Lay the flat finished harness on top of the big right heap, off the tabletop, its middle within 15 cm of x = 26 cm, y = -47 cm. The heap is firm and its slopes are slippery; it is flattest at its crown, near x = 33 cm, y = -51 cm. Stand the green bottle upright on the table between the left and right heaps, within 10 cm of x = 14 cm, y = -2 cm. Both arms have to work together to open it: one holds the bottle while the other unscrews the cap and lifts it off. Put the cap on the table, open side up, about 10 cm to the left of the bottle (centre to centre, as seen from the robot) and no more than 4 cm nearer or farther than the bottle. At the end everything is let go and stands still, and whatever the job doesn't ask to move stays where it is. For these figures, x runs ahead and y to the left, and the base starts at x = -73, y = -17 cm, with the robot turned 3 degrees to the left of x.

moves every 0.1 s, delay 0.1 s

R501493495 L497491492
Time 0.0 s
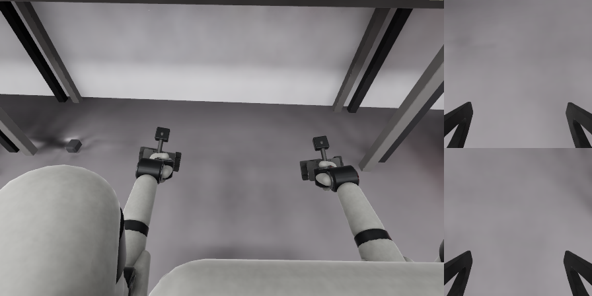C546 R587658381513568572598479502089e576604265 L445653388488563576598521498090e455603268

R502485491 L499484482
R505474482 L495471470
R508469475 L492470460
R509474478 L494475464
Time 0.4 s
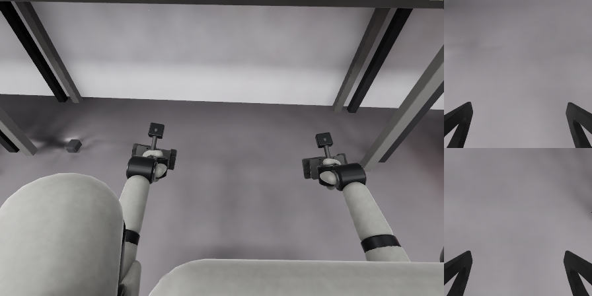C546 R587650377512568573598480502089e578604261 L442642381487562577598521499090e452604262

R506483483 L497483471
R503494490 L503494483
R503499496e497502496 L504502492
R502501499e496502499 L506505497
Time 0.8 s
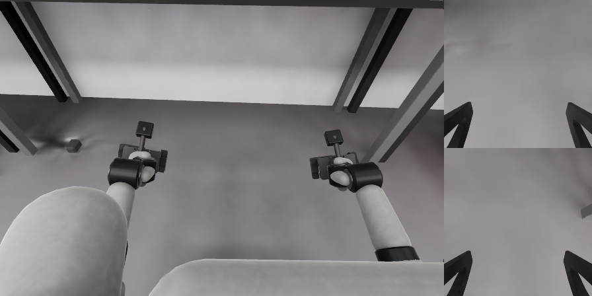C546 R589643372513568572598479502089e581605255 L439634373487562577597522499090e448605253

R501501499 L506505497
L505505497
L506505497
L504504498
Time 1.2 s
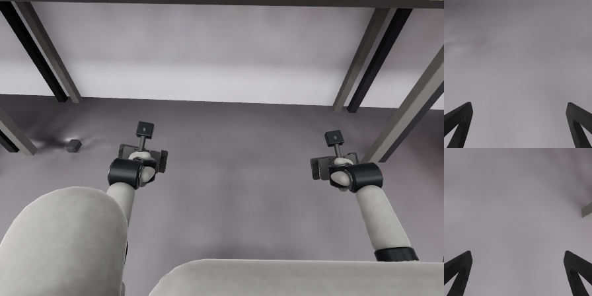C546 R589643372513568572598479502089e580605255 L439635372487562577598522499090e448605253

L502502499
L502501500
hold
hold
hold
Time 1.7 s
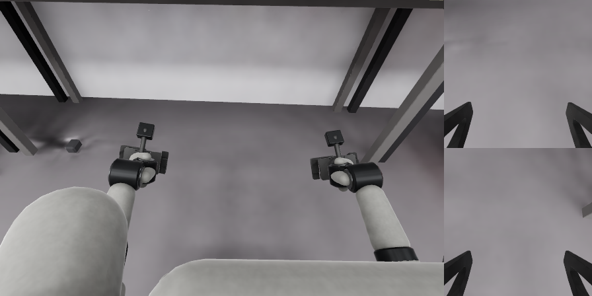C546 R589643372513568572598480502089e580605255 L440635372488563577598521498090e448604253

hold
R500493500e500493500 L501493500e500493500
R500486500e500486500 L500486500e500486500
R500480500e500480500 L500480500e500480500
R500477501e500478500 L499477500e500478500
R500477501e500478500 L499477500e500478500
R500477500e500478500 L499478500e500478500
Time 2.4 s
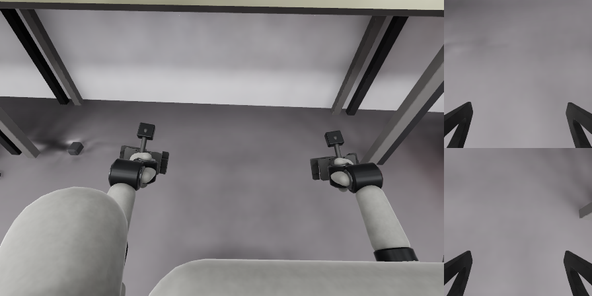C547 R592644369513568572598480502089e583606252 L443636369488563577598521498090e451606250

R500477500e500477500 L499478500e500478500
R500477500e500477500 L499477500e500477500
R500478500e500477500 L499477500e500477500
R500478500e500477500 L499477500e500478500
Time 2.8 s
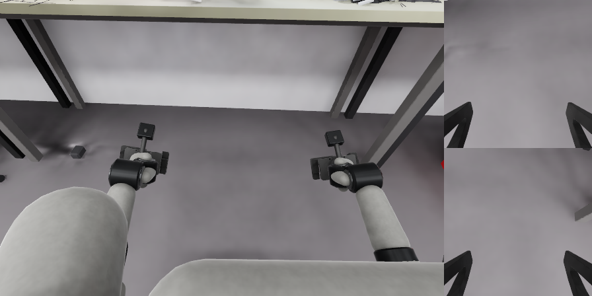C547 R591648369513568572598480501089e581610252 L442640371489563577598521497090e449609252

R500478500e500478500 L499477500e500478500
R500478500e500478500 L499477500e500478500
R500478500e500478500 L499478500e500478500
R500478500e500477500 L499478500e500477500
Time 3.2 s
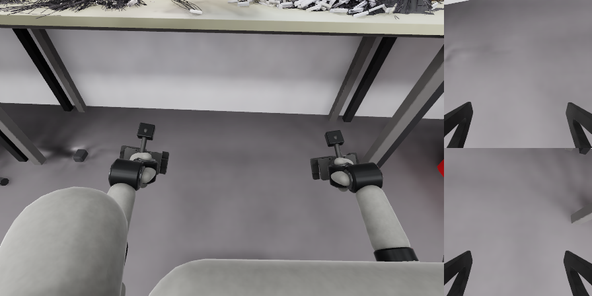C547 R589645369513568572598480502089e580607252 L440637370488563577598521498090e448606251

R500478500e500477500 L499477500e500477500
R500478500e500477500 L499476500e500478500
R500478500e500478500 L499477500e500478500
R500478500e500478500 L499478500e500478500
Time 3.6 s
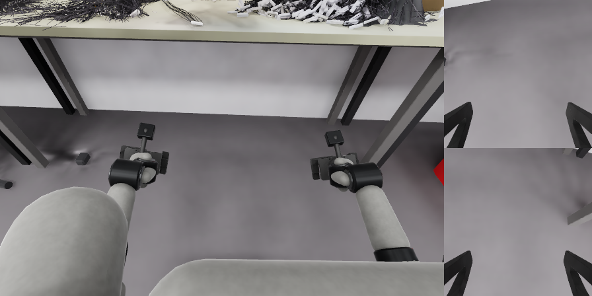C546 R589641373513568572598480502089e580603256 L440633373488563577598521498090e448603254

R500478500e500478500 L498478500e500478500
R500478500e500477500 L499477500e500478500
R500478500e500477500 L499477500e500477500
R500478500e500477500 L498477500e500477500
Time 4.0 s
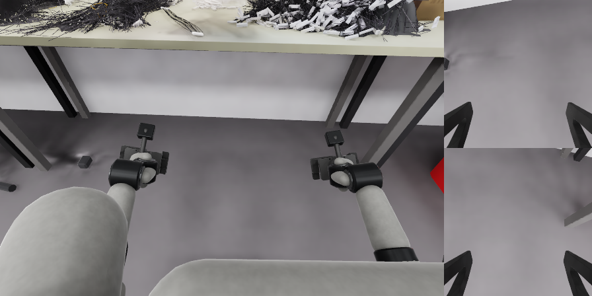C546 R588643369513568572598480501089e578605252 L439635370489563577598521497090e446605251

R500478500e500477500 L499477500e500478500
R500479500e500478500 L499477500e500478500
R500478500e500478500 L498478500e500478500
R500478500e500478500 L498478500e500478500
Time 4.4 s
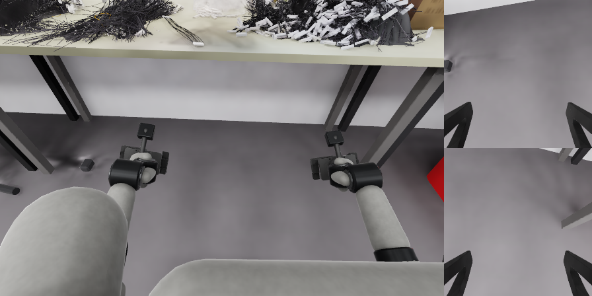C546 R588644371512568572598480503089e579606254 L439636370488563576598521498090e448605251

R500478500e500477500 L499477500e500478500
R500478500e500477500 L499477500e500477500
R500478500e500477500 L498477500e500477500
R500478500e500478500 L499477500e500478500
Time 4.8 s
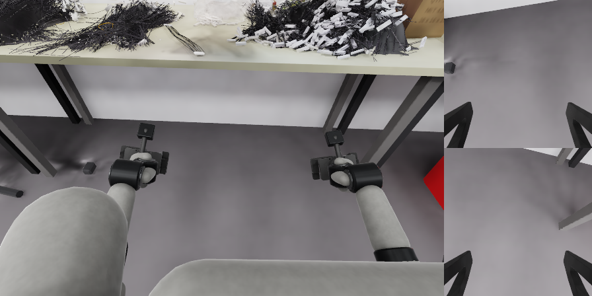C546 R588641370513568572598480502089e579603253 L439633371488563577598521498090e447603251

R500478500e500478500 L499477500e500478500
R500478500e500478500 L498478500e500478500
R500478500e500477500 L498478500e500478500
R500478500e500477500 L499477500e500477500
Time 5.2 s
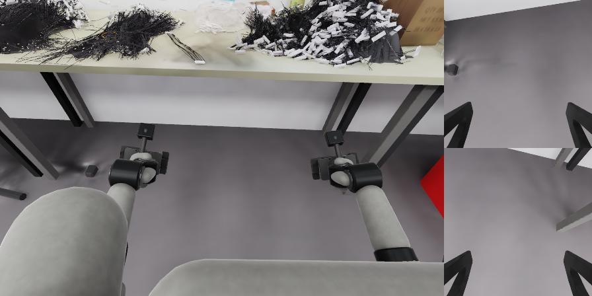C547 R588647366513568572598480502089e578609249 L439639367488563577598521498090e447609248

R500478500e500477500 L499476500e500477500
R500478500e500478500 L499476500e500478500
R500478500e500478500 L498477500e500478500
R500478500e500478500 L498478500e500478500
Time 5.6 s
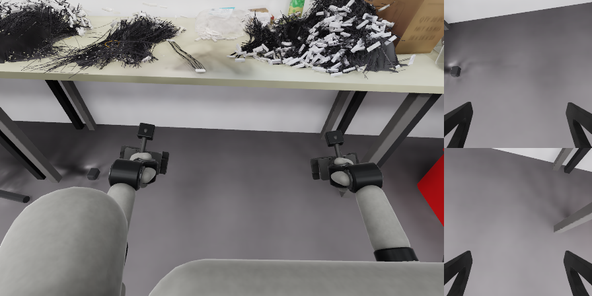C546 R587644369512568572598480502089e578606252 L438636369488563576598521498090e447605250

R500478500e500477500 L499478500e500477500
R500478500e500477500 L499477500e500477500
R500478500e500477500 L499477500e500478500
R500479500e500478500 L499477500e500478500
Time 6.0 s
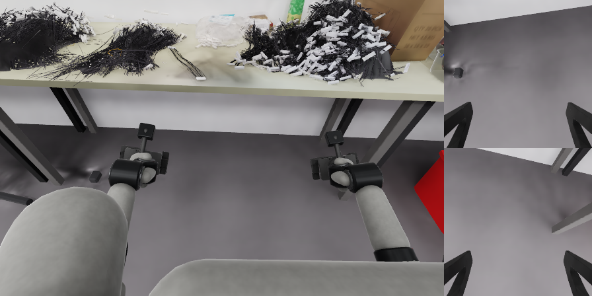C546 R587645370512568572598480502089e578607254 L439637370488563576598521498090e447607251

R500478500e500478500 L498477500e500478500
R500478500e500478500 L498477500e500478500
R500478500e500477500 L498478500e500478500
R500478500e500477500 L499478500e500477500
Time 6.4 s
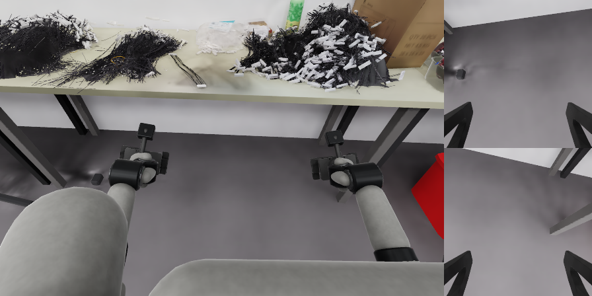C546 R590642370513568572598480502089e580604253 L441634371489563576598521497090e449603252

R500478500e500477500 L499477501e500477500
R500478500e500478500 L499476501e500478500
R500478500e500478500 L499476500e500478500
R500478500e500478500 L499476501e500478500
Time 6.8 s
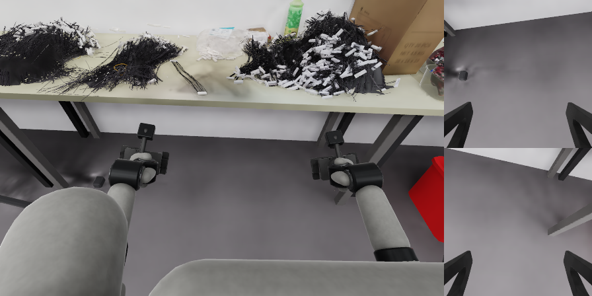C546 R583640370513568572598480501089e573603253 L435633371489563576598521497090e442602252

R500478500e500477500 L498477500e500478500
R500478500e500477500 L498477500e500478500
R500478500e500477500 L499477501e500477500
R500478500e500477500 L499477500e500478500
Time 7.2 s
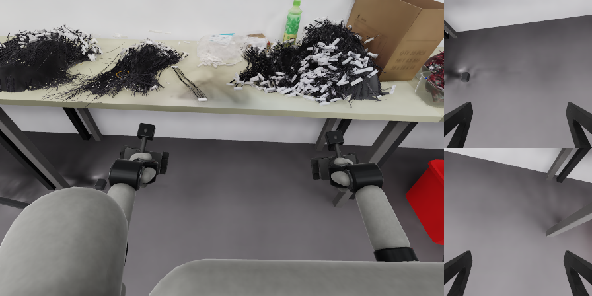C546 R588642369513568572598480502089e578604252 L439635370488563576598521498090e447604251

R500478500e500478500 L499476501e500478500
R500478500e500478500 L498477501e500478500
R500478500e500477500 L498477500e500478500
R500484500e500483500 L499482501e500483500
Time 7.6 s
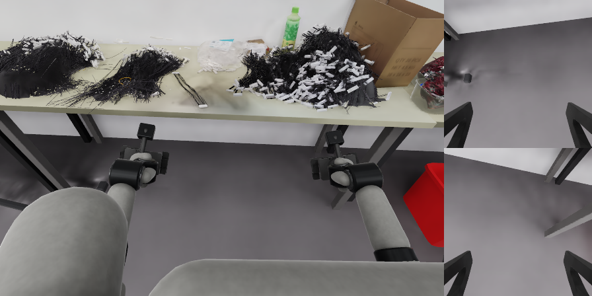C546 R585644374513568572598480502089e576606257 L437636375489563576598521497090e444606256

R500491500e500490500 L499489501e500490500
R500497500e500496500 L498495500e500496500
Re500497500 L498497500e500498500
Re500498500 L498498500e500498500
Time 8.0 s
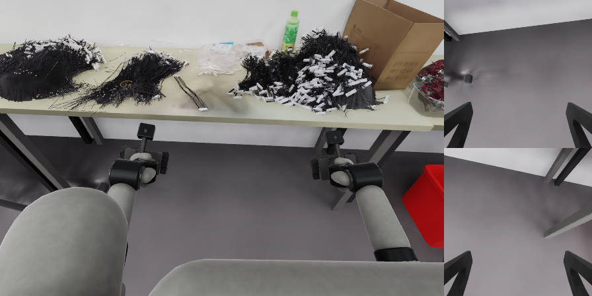C547 R588645366513568572598480501089e578607250 L440638368489563576598521497090e447606249

Re500498500 L499498500e500498500
L498498500
L499498500
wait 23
R500491500e500492500 L500491500e500492500
R500484500e500485500 L500484500e500485500
R500480500e500479500 L500479500e500479500
R500479500e500478500 L500478500e500477500
R500478500e500477500 L500478500e500477500
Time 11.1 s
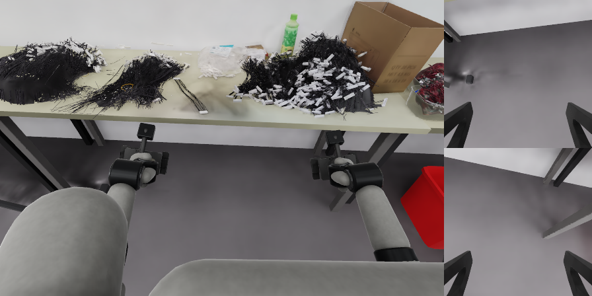C547 R588645368513568572598480502089e579607251 L440637368488563576598521498090e447607249

R500478500e500478500 L500478500e500478500
R500478499e500478500 L500478500e500478500
R500478499e500478500 L500478500e500478500
R501478500e500477500 L500478500e500477500
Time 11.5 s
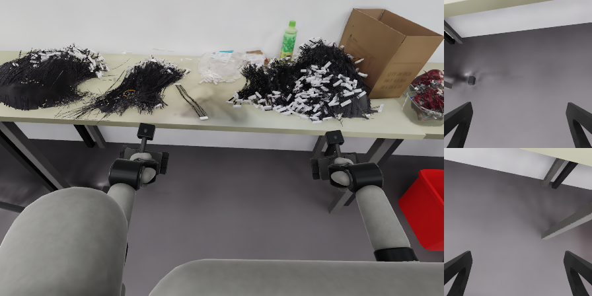C547 R589645368513568572598480502089e579607251 L440637368488563576598521498090e448606249

R500478500e500477500 L500477500e500477500
R500477500e500477500 L500478500e500478500
R500478500e500478500 L500478500e500478500
R500478500e500478500 L500478500e500478500
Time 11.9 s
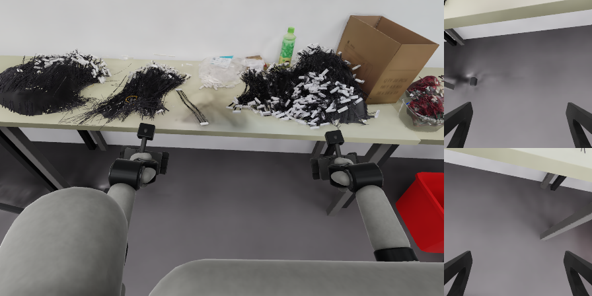C547 R589643369513568572598480501089e580605252 L441635370489563576598521497090e448605251

R500478500e500478500 L500478500e500478500
R500478500e500478500 L500477500e500477500
R500478500e500477500 L500478500e500477500
R500478500e500477500 L500477500e500477500
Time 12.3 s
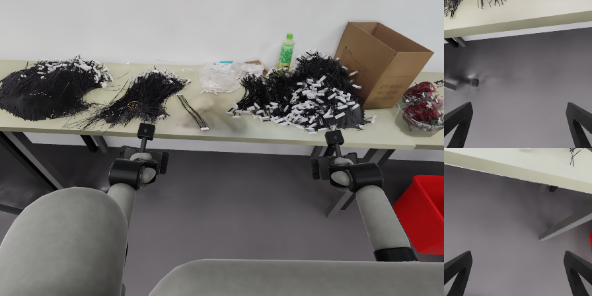C546 R584639370513568572598480501089e573601253 L435632372489563577598521497090e442601253

R501478499e500478500 L500478500e500478500
R501478499e500478500 L500478500e500478500
R500478500e500478500 L500478500e500478500
R500478500e500477500 L500478500e500477500
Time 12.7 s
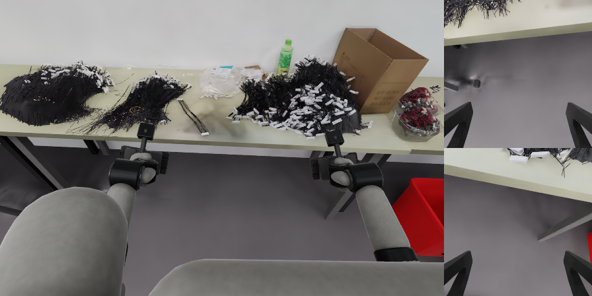C546 R589643370513568572598480501089e579605253 L440635371489563576598521497090e447605252

R500478500e500477500 L500478500e500477500
R500478500e500478500 L500478500e500478500
R500478500e500478500 L500478500e500478500
R500478500e500478500 L500478500e500478500
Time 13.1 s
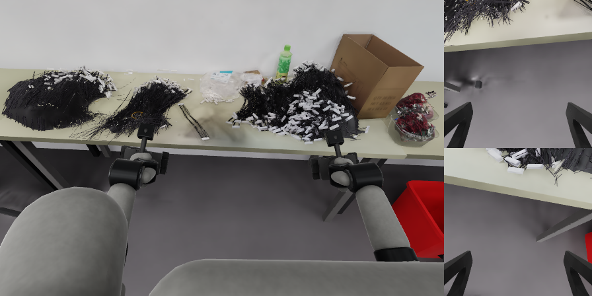C547 R590645368513568572598480502089e580607251 L441637368488563576598521498090e449606249

R501478500e500477500 L500477500e500477500
R500481500e500480500 L500481500e500480500
R500488499e500488500 L500488500e500487500
R500495499e500493500 L499494500e500493500
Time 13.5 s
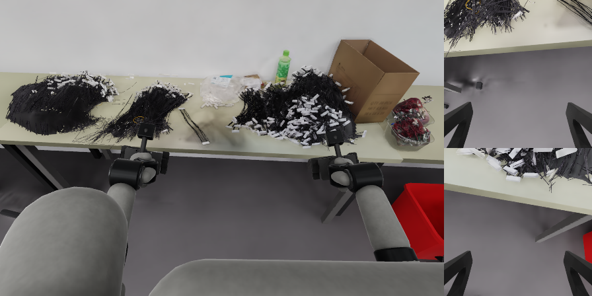C546 R592646369513568572598480502089e583609252 L444638370489563577598520497090e451608251

R501497500e500495500 L498498500e501495500
R501498500e499495500 L498498500e501495500
Re499496500 L499498500e501495500
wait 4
R500498500
hold
R496499498500499500473 L500498498500502500500
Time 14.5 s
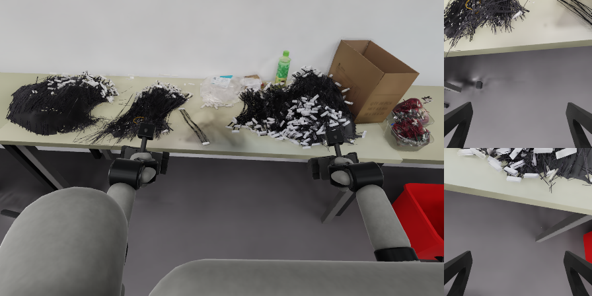C546 R592646369512568572598480502089e583609252 L444639369489564576598520497090e451608250

R492499495499498500473 L500498497500503500500
R481500490499496501486 L500496494500507498500
R471503485498494502500 L501498489499510497500
R464506482497493502500 L499497487499511498500
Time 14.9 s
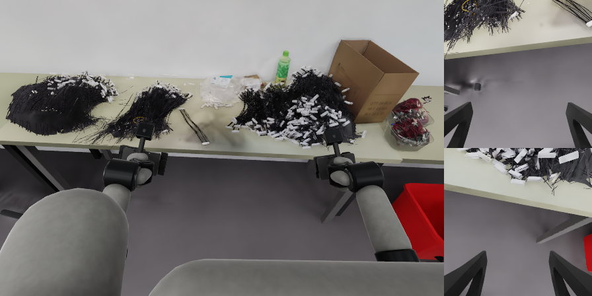C546 R588645368510568572598480505061e583609251 L443638368494564576598520491090e448607248

R466504482497493501500 L501497487500512498500
R468503483498494501500 L501497487500512498500
R469503483498494501500 L501498486499512498500
R467504482498493501500 L502498486499513497500
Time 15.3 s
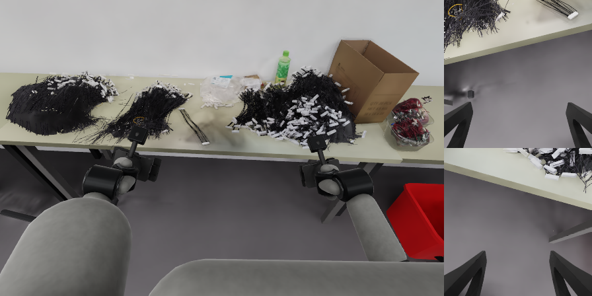C546 R574646361501571571597484515061e583610246 L443636363507565576596517476090e441604242

R467503482498493501500 L501497486499513497500
R481502488498496500500 L502499491499508498500
R481501488498496500500 L502498491500508499500
R474501485498495500500 L502495489500511498500
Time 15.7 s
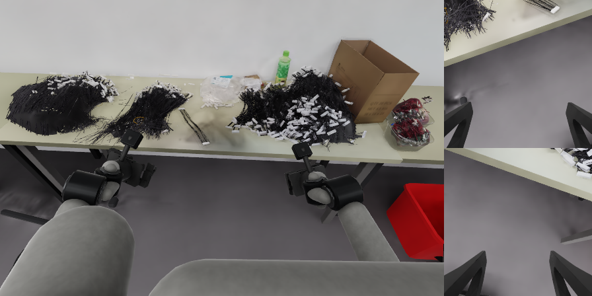C546 R562647356494572569596486524061e582610243 L442635359519565574592515463090e435600237

R464502482498493501500e494501491 L500497485499512498500e485484487
R479503487498496501500 L502499490499508498500e489488493
R479502489499496501500 L501500490499508498500
R470501486499495502500 L501498488499511497500
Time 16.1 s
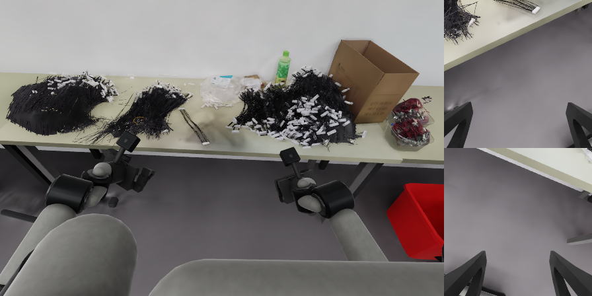C546 R553648350489574566594487530061e581611241 L443634355530564570586513451090e431596234

R462500483498493503500 L498498485499512498500
R480500489499496501500 L499501490499508498500
R481500490499496500500 L500501489499508498500
R474500486499495500500 L500498487499510497500
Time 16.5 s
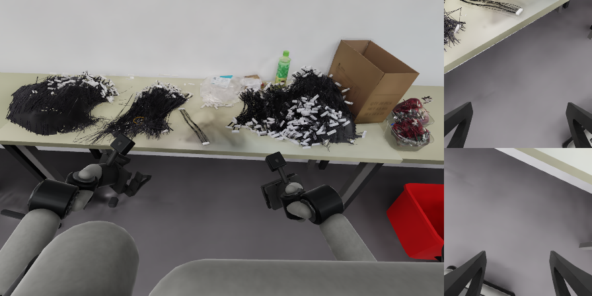C546 R541648346482575564592490538061e580611240 L442633351541564565579511440090e429593231

R464501482498493501500 L498497485499512498500
R480500490499496501500 L499500490499508498500
R481500491499496500500 L499499490498508498500
R474501487498495501500 L500497487499510497500
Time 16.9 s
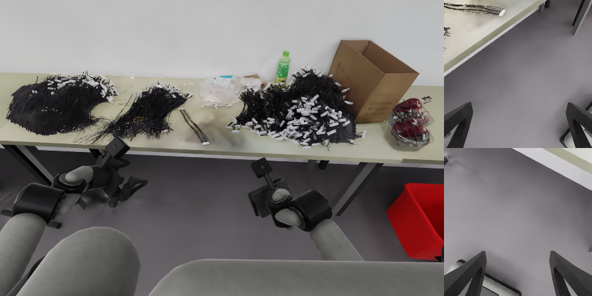C546 R531648340476576561589492545061e579611240 L442632347551563559571509430090e427591229

R464501482498493502500e489501498 L498496486499511498500
R480502490499497500500e490501497 L499500490499507498500
R478502489498496501500 L499499490499508498500
R471502485498494502500 L499497487499511498500
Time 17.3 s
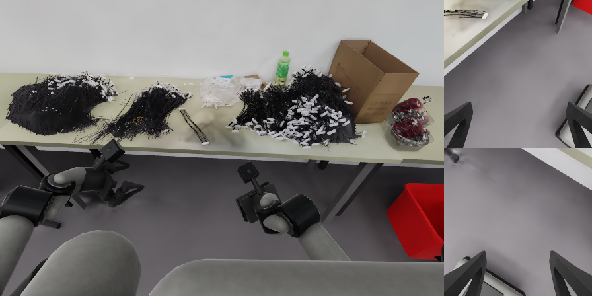C546 R521648336471576558586493551061e577611240 L442631343559563551561506421090e426589228

R463501482497493502500 L498496485499512498500
R478500491499496501500 L499498490499507498500
R480499493500496501500 L499498490499508498500
R475500489499495501500e488501499 L499497487499511498500
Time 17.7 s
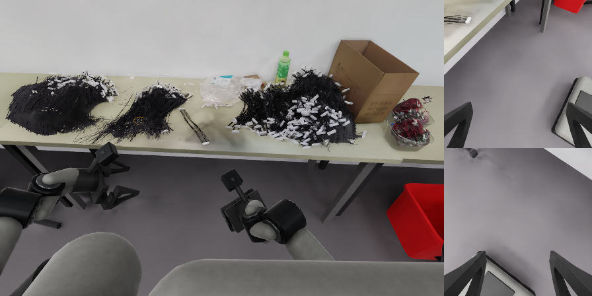C546 R510650330465577553582497558061e574611240 L442630338567562542550504414090e424587228

R468500485498494501500e485501499 L497496487499511498500
R476499491499496502500 L498497491500507498500e502501501
R483501492499497501500 L498497492500507498500e502502501
R484500493499497501500 L498496491500508498500
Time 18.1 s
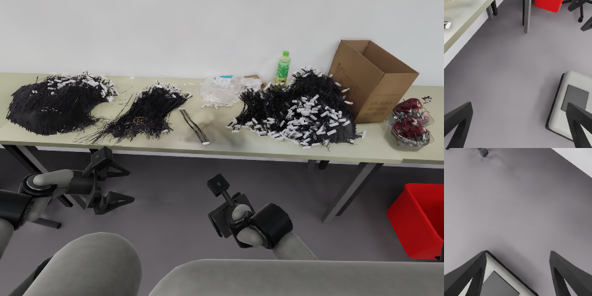C546 R502650326461578550578498563061e571612241 L441630333573560532539502408090e424586229

R482499492499497501500 L497495492500507499500
R486498495 L499496493500506499500
R490499496500498501500 L500497494500506499500
R494499498 L499497497500504499500
